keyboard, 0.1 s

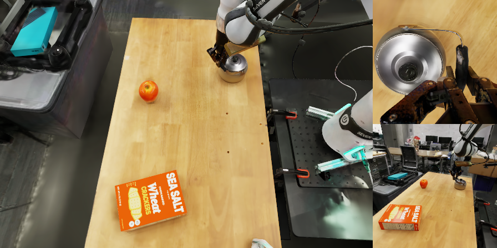R 131 706 612, -2 100 -3, -88 -3 -47, 18. Camera 809, 0 90 45, 100 0 0

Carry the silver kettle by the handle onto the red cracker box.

> d3 r8 w1 k2 j3 x18
